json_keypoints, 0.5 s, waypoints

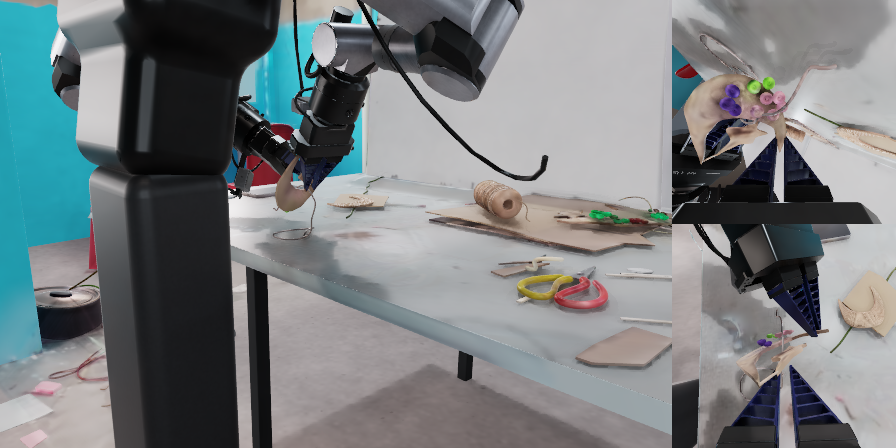R 280 78 84, 7 58 -81, 99 -13 0, 15. L 330 130 81, 29 -79 -54, 71 56 -44, 12. Camera -375 -754 248, 64 74 -22, 76 -65 0
{"right": {"points": [271.3, 8.8, 182.1, 262.7, 80.2, 84.5, 297.1, 75.7, 84.3]}, "left": {"points": [295.5, 224.6, 145.7, 341.9, 138.8, 73.9, 319.0, 120.8, 88.0]}}

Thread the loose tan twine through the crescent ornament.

{"right": {"points": [282.1, -48.1, 209.5, 273.8, 23.9, 112.3, 308.0, 19.5, 112.3]}, "left": {"points": [296.0, 223.5, 146.6, 337.4, 135.9, 75.1, 323.4, 124.5, 83.7]}}
